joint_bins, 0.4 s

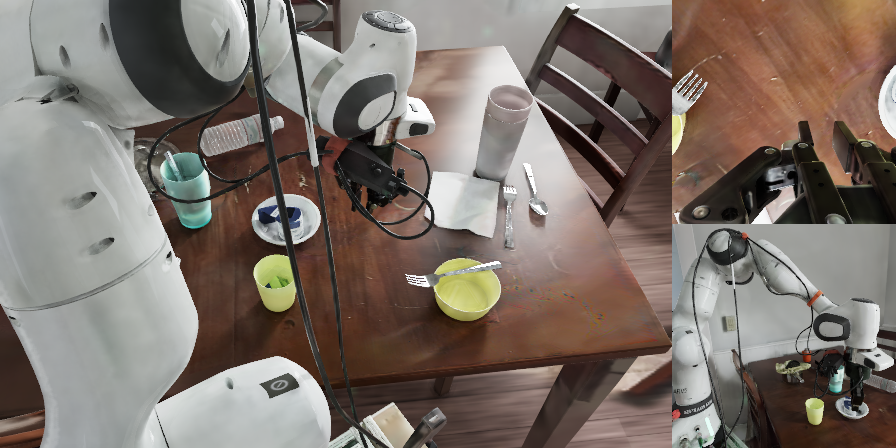R joints -3 25 -50 -123 33 134 -10, 354 -429 164, 3 5 -100, 89 45 5, 23. Camera -212 -9 876, 57 -37 -73, -54 -84 1

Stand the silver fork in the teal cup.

104 145 130 150 136 98 139 67
